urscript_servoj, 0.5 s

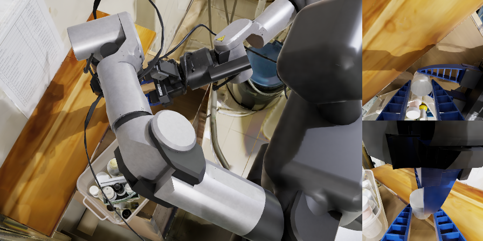R joints -32 -43 50 -123 7 37 -38, 448 33 60, 74 62 -24, 64 -77 1, 32. L joints -119 33 -105 -60 -55 -79 -95, 451 36 89, 0 0 -100, -64 -77 0, 37. Camera 146 366 1112, 13 -30 -95, -91 -41 0
servoj([-0.5594, -0.7519, 0.8734, -2.1486, 0.1210, 0.6490, -0.6648]) # right
rq_move(175) # right
servoj([-2.0804, 0.5744, -1.8280, -1.0482, -0.9539, -1.3800, -1.6631]) # left
rq_move(162) # left

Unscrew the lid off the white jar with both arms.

servoj([-0.5586, -0.7519, 0.8727, -2.1482, 0.1220, 0.6488, -0.6649]) # right
rq_move(255) # right
servoj([-2.0689, 0.5640, -1.8107, -1.0206, -0.9538, -1.4043, -2.4436]) # left
rq_move(255) # left
